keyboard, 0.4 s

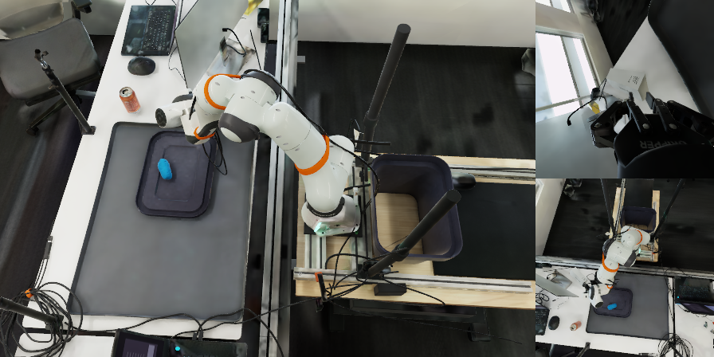R -215 1397 1071, 51 61 60, -39 79 -47, 34. Camera 1468, 0 89 46, 100 0 0

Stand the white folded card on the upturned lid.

> d15 f16 w22 x1
